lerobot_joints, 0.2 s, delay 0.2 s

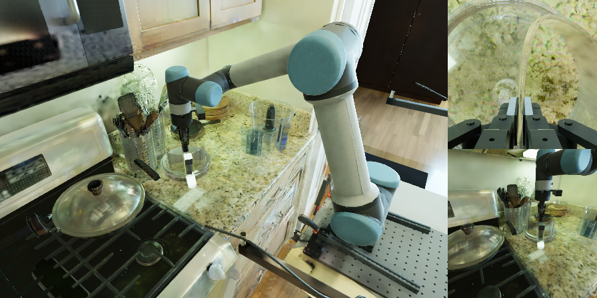R joints -177 -65 92 -115 -90 129, 619 165 131, -2 0 -100, -80 60 1, 4. Camera -47 757 755, 51 -63 -59, -78 -63 0
{"j1.pos": -177.2, "j2.pos": -65.2, "j3.pos": 91.5, "j4.pos": -115.4, "j5.pos": -89.9, "j6.pos": 129.5, "grip.pos": 4}

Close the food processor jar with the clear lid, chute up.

{"j1.pos": -177.1, "j2.pos": -65.9, "j3.pos": 91.0, "j4.pos": -114.7, "j5.pos": -89.9, "j6.pos": 129.5, "grip.pos": 0}
